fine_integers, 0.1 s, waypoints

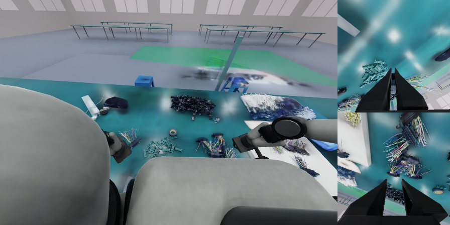R 283 -303 181, 26 -17 -95, -24 94 -23, 35. L 257 291 145, 33 8 -94, 66 69 30, 7. Base. Camera 61 62 650, 69 0 -73, 2 -100 1
28307,-30311,18109,-3892,28620,-3004,3480,25721,29073,14472,11048,26222,3021,718,0,0,0

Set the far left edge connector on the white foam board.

29158,-26441,18531,-6966,27631,-2916,3616,27347,24963,15089,12664,25141,2955,0,-82,53,5
